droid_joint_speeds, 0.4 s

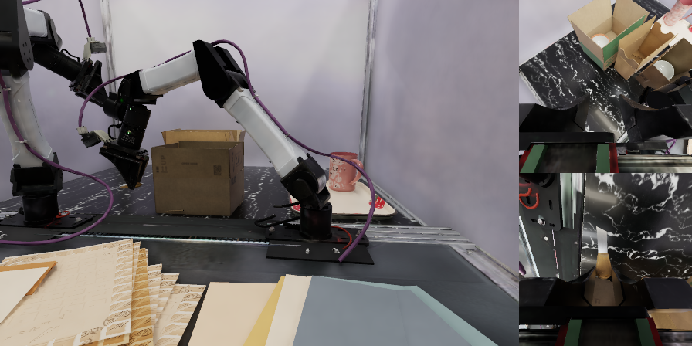R joints 71 134 121 -62 -13 -31, 143 168 69, -11 33 -94, 97 24 -3, 32. L joints 27 67 76 -66 54 49, 266 308 285, 67 -57 -48, -65 -76 1, 61. Camera -557 -257 250, 97 12 -20, 12 -99 0

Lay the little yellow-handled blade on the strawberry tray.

[-0.09, -0.25, 0.10, -0.25, -0.03, -0.01, 1.00, 0.00, 0.00, 0.00, 0.00, 0.00, 0.00, 0.29]
